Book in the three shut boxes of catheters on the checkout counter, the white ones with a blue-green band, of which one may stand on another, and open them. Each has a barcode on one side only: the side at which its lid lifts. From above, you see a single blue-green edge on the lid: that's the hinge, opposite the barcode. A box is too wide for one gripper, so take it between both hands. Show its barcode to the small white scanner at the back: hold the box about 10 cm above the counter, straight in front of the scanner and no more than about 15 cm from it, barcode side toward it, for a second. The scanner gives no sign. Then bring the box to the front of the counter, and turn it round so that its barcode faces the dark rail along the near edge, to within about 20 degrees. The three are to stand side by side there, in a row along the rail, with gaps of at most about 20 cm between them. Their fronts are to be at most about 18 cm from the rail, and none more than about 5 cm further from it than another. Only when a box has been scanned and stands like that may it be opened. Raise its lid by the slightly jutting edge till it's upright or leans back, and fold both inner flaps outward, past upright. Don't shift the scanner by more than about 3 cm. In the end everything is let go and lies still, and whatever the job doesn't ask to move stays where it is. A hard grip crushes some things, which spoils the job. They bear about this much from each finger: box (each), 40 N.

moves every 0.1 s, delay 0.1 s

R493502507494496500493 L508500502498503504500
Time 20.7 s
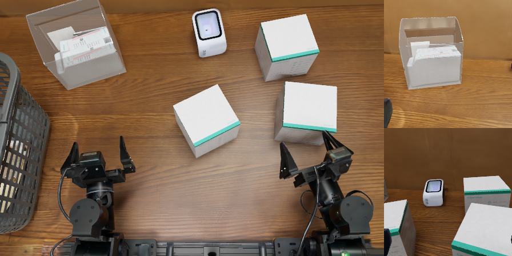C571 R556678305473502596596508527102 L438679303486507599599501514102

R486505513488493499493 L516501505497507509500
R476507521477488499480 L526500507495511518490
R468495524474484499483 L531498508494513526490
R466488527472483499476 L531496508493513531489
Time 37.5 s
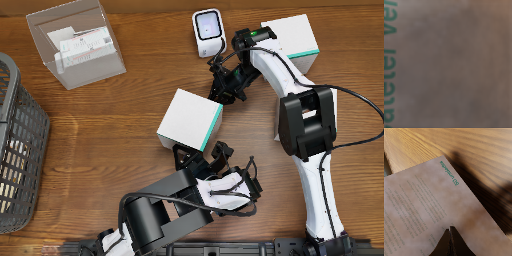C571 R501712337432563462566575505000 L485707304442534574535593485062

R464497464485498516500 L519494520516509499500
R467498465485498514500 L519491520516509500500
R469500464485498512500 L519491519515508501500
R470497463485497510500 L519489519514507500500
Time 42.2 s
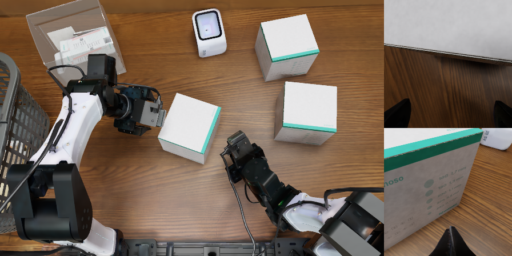C571 R515712311459544580585486551000 L466702329549586518477532408070

R481493510507502503500 L522525495505510494500
R480490512505502502500 L521506494503503496500
R482489512504502502500 L523493496503501497500
R483490510503502501500 L521490497503500497500
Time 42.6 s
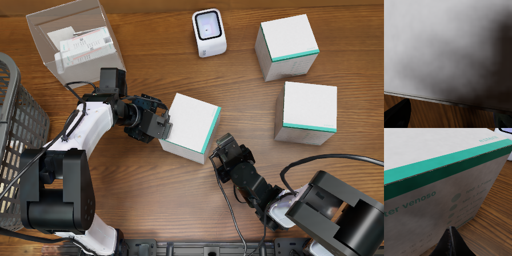C571 R508712313457539581584485552000 L472712328554583518469539413070

R483491504502498502500 L523485495503503493500
R479486498502493505500 L526482492502506488500
R468479494502488509500 L537478485499510482500
R456472491503483513500 L548474478498513476500
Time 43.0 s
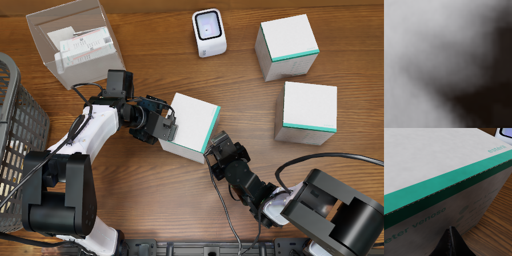C571 R506712314458539582585483551000 L474712327553583519469539414070

R455458493505484515500 L549461484500514476500
R454445494507484516500 L550449490502514475500
R454437494507484516500 L549441491503513475500
R455431494507485516500 L550435491504513474500
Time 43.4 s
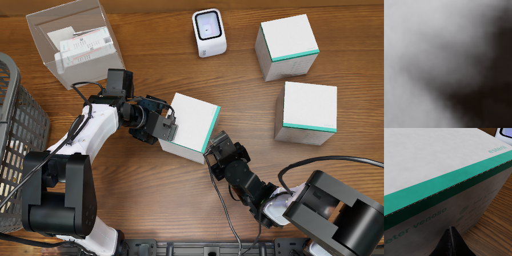C571 R506711314459539582585483551000 L474711327552583518468538413070

R456434493507485516500 L550437490504513474500
R457440491506484516500 L550441489503513474500
R457449491505484515500 L550448487503513474500
R457454491505484514500 L550453487502513474500
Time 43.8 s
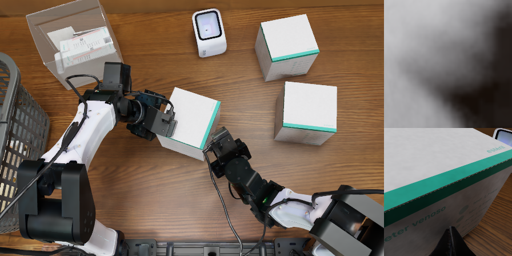C571 R506704314459537583585483550000 L474705328552583519468540414070

R457456491505484514500 L549456487502513474500
R457457491505484514500 L549456487502513474500
R457457491505484514500 L550457487502513474500
R457457490505483515500 L550457487502513474500
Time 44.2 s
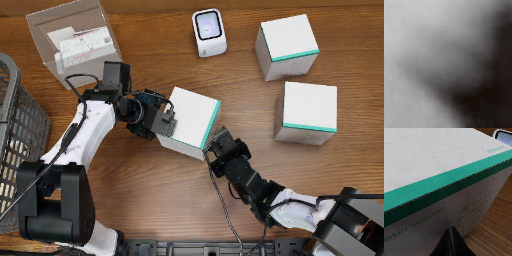C571 R506704314459537583585483550000 L474704328552583519468540414070

R457457491505483515500 L550457487502513474500
R457458491505483514500 L550457486502513474500
R451455485502474517500 L541461479498505475500
R444453479500466521500 L533465472494496475500
R439452474497456524500 L525464464494487475500
R436451469495450525500 L521463463496481474500
R436454466494447524500 L520461466499479474500
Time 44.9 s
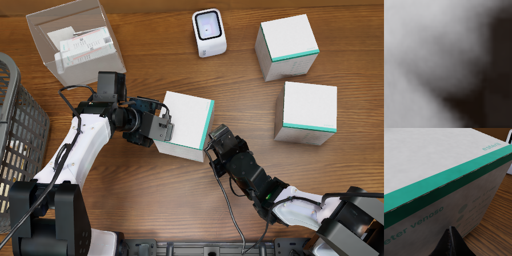C571 R503703314447539576580492560000 L470703322547584526482538409070

R437459463493446523500 L519462470500478475500
R438464459492445521500 L521465472501479475500
R440469454491444519500 L522468474503479476500
R442469451490444518500 L521468477504478477500
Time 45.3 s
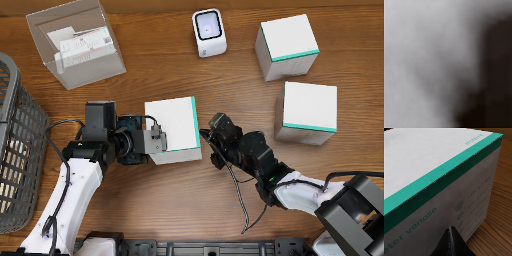C571 R496700316426536556563509577000 L463701312536583543515540410070

R445471447489444517500 L519468480505477478500
R446473443487443516500 L518469484506475479500
R448475440485443516500 L516469486508474479500
R450474437483444515500 L514469490510471479500
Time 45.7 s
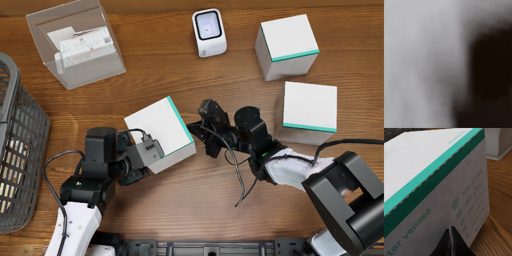C571 R487699318411534530539524589000 L457700303518582554547542422070

R452473435480445515500 L512468492511469478500
R451471431477446514500 L511466496512467478500
R451471428474446514500 L509465499514465478500
R452471428471450512500 L510463504516465479500
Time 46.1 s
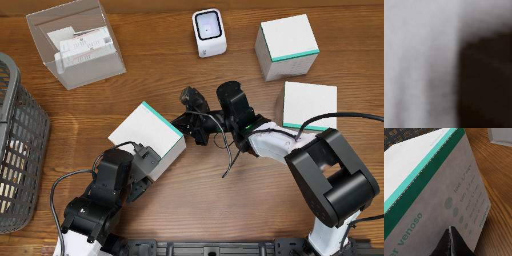C571 R477699319406534501516542589000 L453700294498581559571542444070

R453470429469453510500 L509461507517465480500
R455469430467457508500 L510461511518467482500
R456467433467461508500 L510459514519468483500
R457467436467466506500 L510460517520472485500
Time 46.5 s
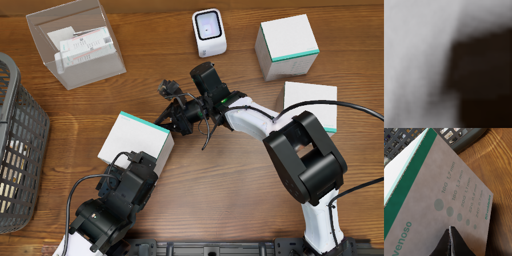C571 R466700318410534473502566575000 L451700287481581556585542468070

R457467438466470504500 L509461518521474487500
R459469440467474503500 L508462520521477490500
R459472442468477501500 L508464522521480492500
R463481444470480501500 L506475522520484495500
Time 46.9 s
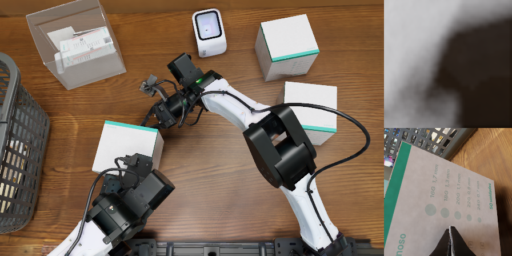C571 R458700317418534454505585553000 L450701283470582549590542487070

R464488445473483502500 L502486521519487498500
R472498443477485504500 L503490523518492500500
R479507440479486504500 L502494524518496502500
R482505442482487506500 L504492526518498502500
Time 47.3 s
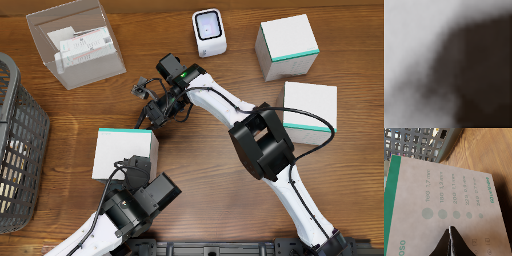C571 R454705316422532446510591539000 L450705281465582545591541496070

R482503443484487508500 L504490528519499502500
R483504444485487507500 L504487528519499501500
R484506444486487505500 L505485528518500500500
R483500444486488506500 L505480528518499501500
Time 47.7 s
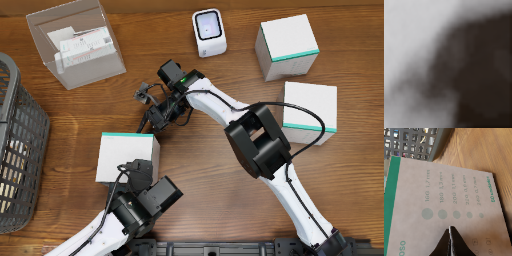C571 R454711315422531445510592538000 L450711281465583545591540496070

R483496445487488506500 L505477528518499501500
R484494443485488504500 L504477527518499501500
R485494443486487503500 L504476527518499501500
R485494443486487503500 L504476527518499501500
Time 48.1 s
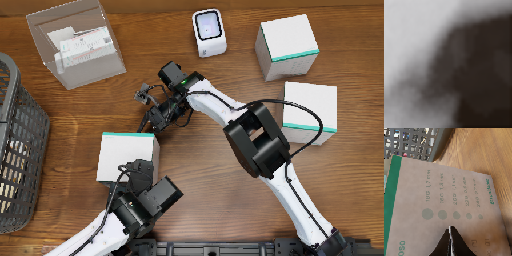C571 R454712316421529446508592539000 L450712281466582545591540496070

R484494444486488503500 L504476527518499501500
R484494444486488503500 L504476527518498501500
R484494443485488503500 L504476527518498501500
R484494443486488503500 L504476527518499501500
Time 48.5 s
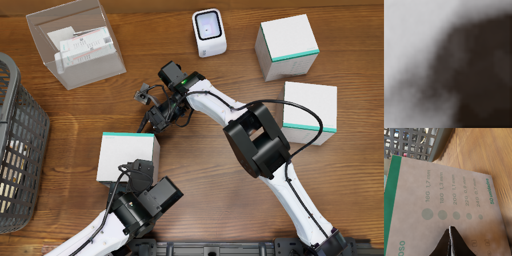C571 R454712316421529446508592538000 L450712281466582545591540496070

R484494443486488503500 L504476527518499500500
R485494443486487502500 L504476527518499500500
R484494443487487502500 L504476527518499500500
R484494444487487503500 L504476527518498501500
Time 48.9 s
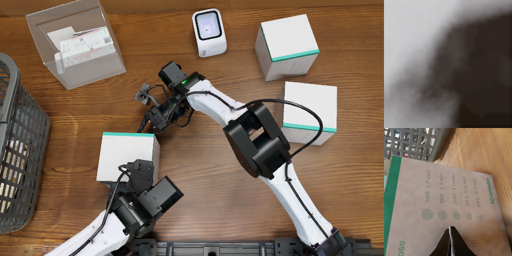C571 R454712316421529445508592537000 L450712281466582545591541496070

R483494444487488504500 L504476527518498501500
R483494444487488504500 L504476528518498500500
R484494444486488503500 L504476528518498500500
R484493444487487502500 L504476527518498500500
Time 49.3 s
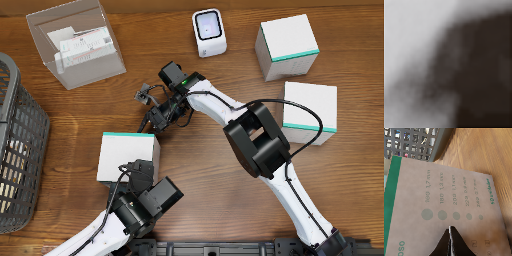C571 R454712316421529445507592538000 L450712281466582545591541496070

R484493444487487503500 L504476527518498500500
R483494444487487504500 L504475527518498500500
R483494444487488504500 L504475528518498500500
R483494444487488504500 L504475528518498500500
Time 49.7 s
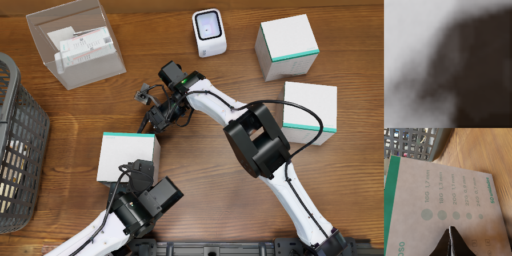C571 R454712316422530445509592538000 L450712281466582545591541495070

R483494444487488504500 L504475528518498500500
R484494444487487503500 L504475527518498500500
R484494444487487503500 L504475527518498500500
R483493444487487503500 L504475527518498501500
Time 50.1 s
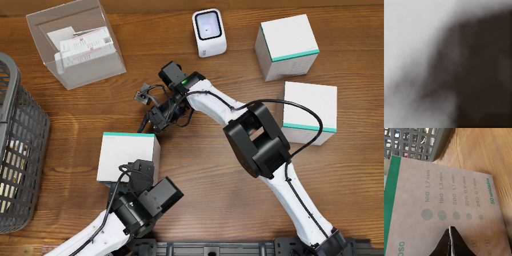C571 R454712316422529445508592537000 L450712281466582545591540495070

R482494444487488504500 L503475528518498501500
R483494445487488504500 L503475528518498501500
R483494444486488503500 L503475528518498501500
R483493444487488503500 L503475528518498501500
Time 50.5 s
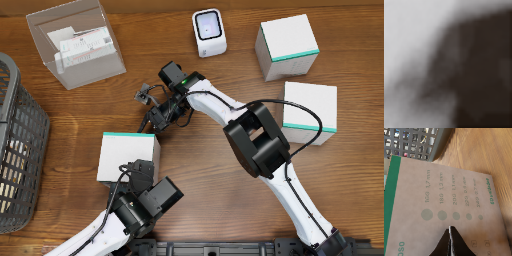C571 R454712316422529445508592538000 L450712281466582545591540495070

R483493444487488503500 L503475528518498501500
R487494456490490502500 L503482521514499500500
R490495468493493502500 L503489515509499499500
R490490484497496503500 L504493509507497497500
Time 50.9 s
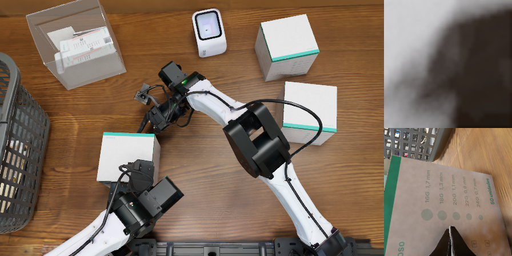C571 R454712316421529445508592537000 L450712281466582545591540495070

R491485499501498504500 L504497502505496495500
R493484512496500500500 L505496491505496494500
R495483525492502498500 L505495480504497494500
R500485524493503497500 L499485482500499498500
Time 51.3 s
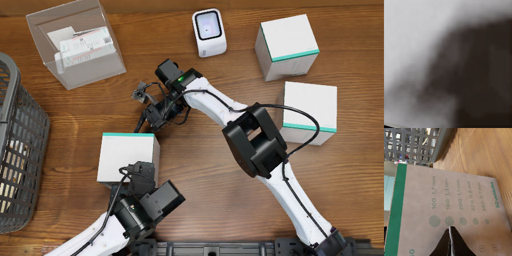C571 R452710317423529444511593534000 L452712279468583546592538496070

R504486517496503497500 L496475489498499501500
R520467516504505502514 L504455497495499496500
R533449518512506507506 L514440501494499490500
R557443517522508512505 L533445511493500486496
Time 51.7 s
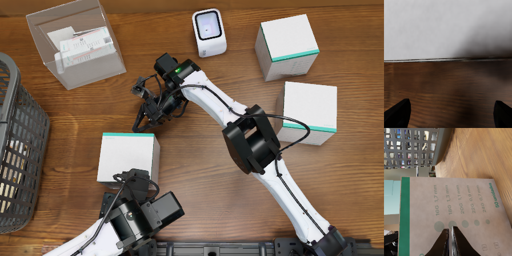C571 R454709319423530443517595527006 L449702273464584541591542494070

R570436518533508518500 L546457519490502485500
R578444514540508518509 L554475524487506486490
R578459510544508517506 L557486525485508486491
R575472505545507513509 L558492525486511484488
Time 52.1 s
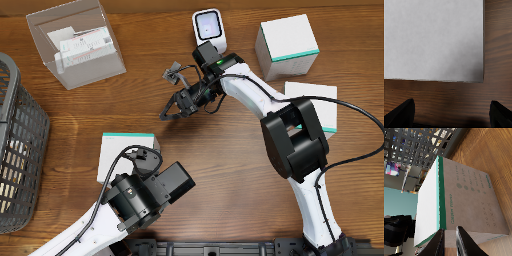C571 R475695324414532461508585552013 L462690280475591532595529491061

R573477502545507510507 L557494526488512483492
R570478503548507507510 L555496525489514482488
R568478503549507505507 L553497524490514482491
R566480502549507502509 L552497524492516482488
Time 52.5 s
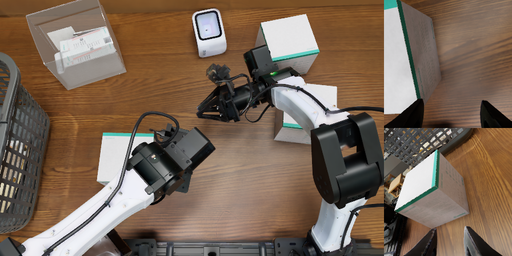C571 R499691325408536485508555583025 L480690289492597522597512480046

R564483502549507499507 L552496525493516482492
R564485501548508495509 L551496526494517482489
R564486501547508492506 L551495527495517481492
R564487500547509489509 L550495528497517481488
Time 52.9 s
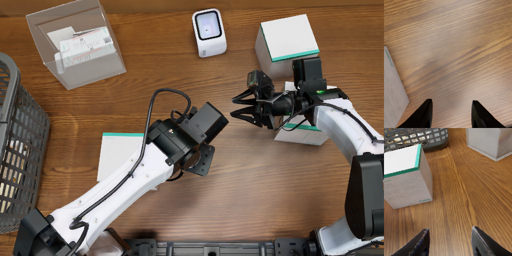C571 R520687327408537513518512598037 L495692297510598515594495467031

R563488501546510486507 L550494528498518481492
R564489499544510482509 L550494530499518481489
R564490499541511480506 L550493531500518481492
R567491499540512476507 L550493533501518481491
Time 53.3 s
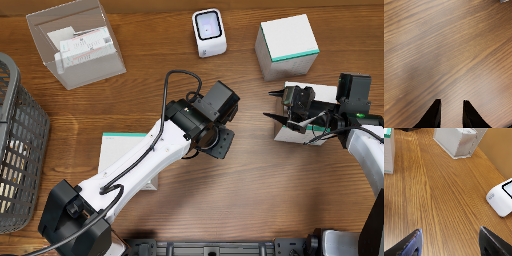C571 R541685328417537542529465589049 L510693306528595509586479454016

R568492498538513474505 L550492535501519481494
R571492498535514471507 L551493539502518481495
R574493497531515469505 L552493542503518481500
R577495496527516468500 L553493544504517483496
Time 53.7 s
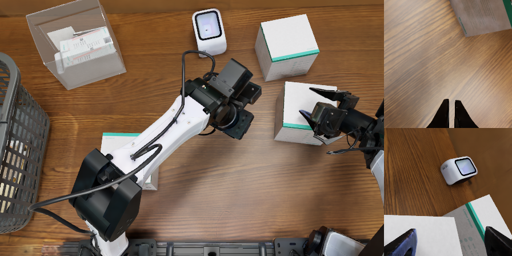C571 R565682330436535568528428564058 L526695318544590503574466442003

R579496496524516467500 L553492545504516484500
R561504493517513472500 L545492539503512488500
R542512490512509478500 L535493532502508491500
R520514490505505487500 L521492520502505493500
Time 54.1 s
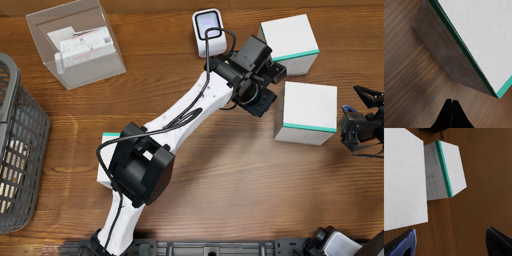C571 R588681330460532586512409540059 L542696331554584499562459433000

R510511493501503494500 L511491512502504494500
R505506495500501497500 L505491506501503496500
R504505495 L504491505501503496500
R504503495 L503494505501503496500
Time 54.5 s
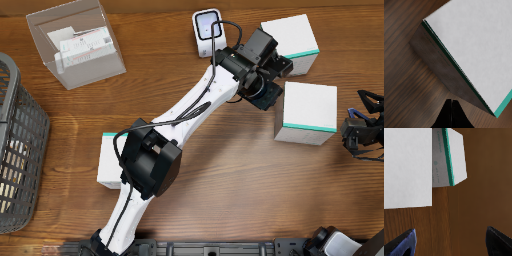C571 R591684329463533587506407537059 L545695334556583498560459432000

R504502495 L503495505501503496500
R502502496 L502496505501502497500
R500501497 L500497504
R499500498 L500498503
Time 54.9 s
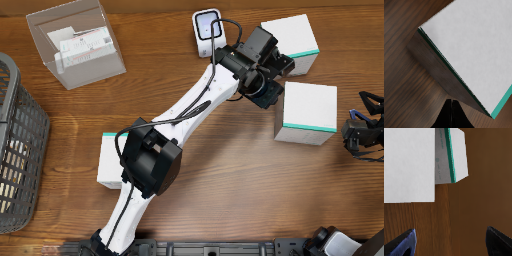C571 R592684328465533587505407537059 L546694334558582497557457430000

R500499498
R500498499
R500497499
R499497500
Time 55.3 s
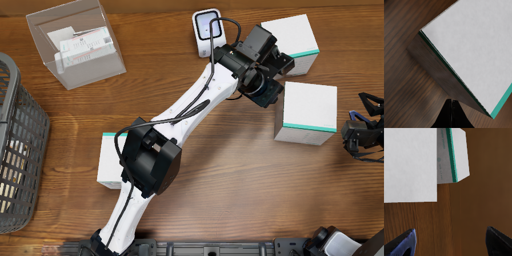C571 R592685328465533587506407538059 L546694335558581497557457430000

R499498500
hold
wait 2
R501513499500501501500 L494509498499499501500
R503527497499502502500 L489519494498498502500
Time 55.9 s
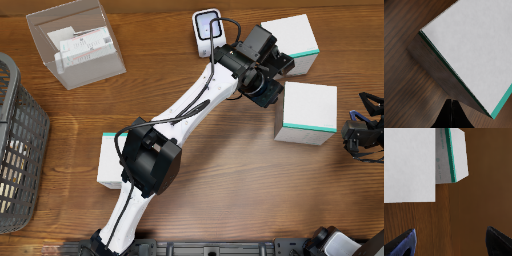C571 R592684328465533588505407537059 L546694335559581498556457429000

R505543497497503503500 L484531492497498503500
R507554498496503505500 L483531492497498503500
R505557499496503505500 L491528493
R502557498496502504500 L496532492499500502500
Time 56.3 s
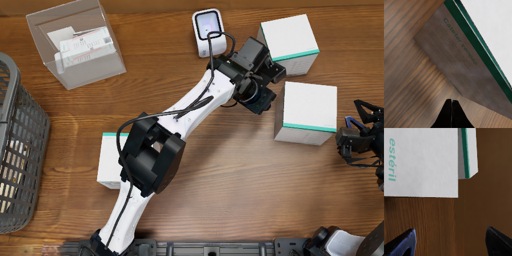C571 R594696327467531589504406534059 L543706335557582497558456431000

R494551500495500504500 L503529489499501502500
R488545501495498504500 L508528487499502502500
R483527503497499504500 L514519491501503503500
R478514504497500504500 L520509492503503504500
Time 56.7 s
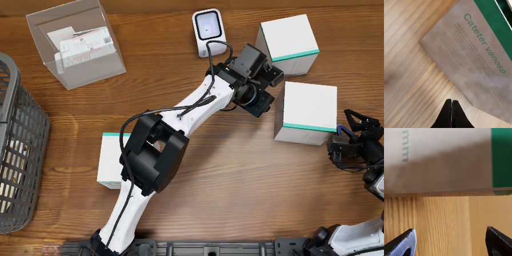C571 R593710327467532589505407536059 L545713336559581499557457430000

R477505504498500503500 L524502494504504503500
R479503505 L523496495504503502500
R476499501500495504500 L522494485501505499500
R470496497502488506500 L524493475498508495500
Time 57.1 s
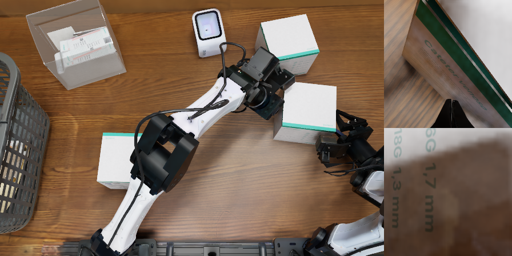C571 R587712328467532589505407536059 L551713335558582500556460427000

R457493492503480510500 L535486463496512491500
R444491487503474513500 L546479452495516487500
R446481490505473512500 L548464454497516485500
R448471494507473511500 L550449456498516483500
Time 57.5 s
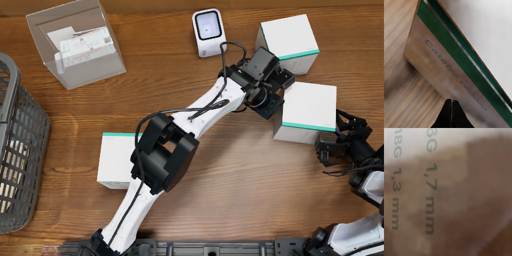C571 R587712328468532589505407536059 L550713336557582500556461427000

R450461496509473510500 L549441456498516483500
R451455498510473509500 L549435454498517482500
R451458497509474510500 L548438452497517483500
R450462496508474510500 L547441450496517483500
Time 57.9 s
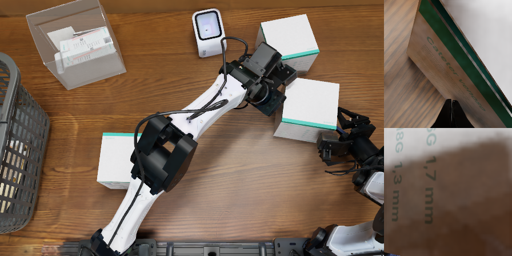C571 R587707328467532589505407536059 L551709337557582501557462427000

R450469496507474511500 L547447449496517483500
R451473497507474511500 L547452449496517483500
R451476497507474511500 L547454448496517483500
R451477497507474511500 L547454448496517483500
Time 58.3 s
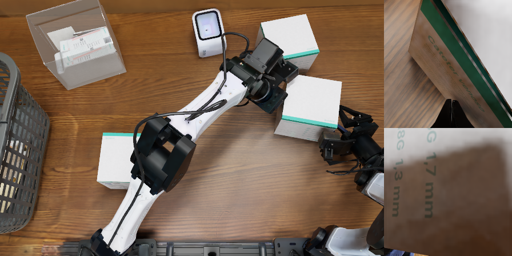C571 R587704328467532589505407536059 L551707337557582502557462427000

R451477497508474510500 L547454448496517483500
R451477497508474510500 L547454448496517483500
R451477497507474511500 L547454448496517483500
R451477497507474511500 L547454448496517483500
R442480494505475512500 L533457448494515484500
R433484490502476514500 L520461448491513484500
R417480490501475513500 L502456447490511484500
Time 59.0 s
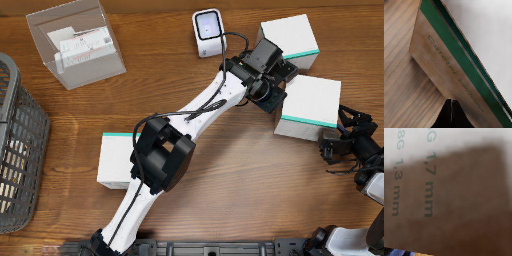C571 R585704328467533588504407536060 L549707338556583502558462428000

R410477491502475513500 L492451446489510483500
R407473493503476511500 L488446447489508482500
R408474493502477511500 L488446448490508481500
R408475491502478510500 L488449449490507480500
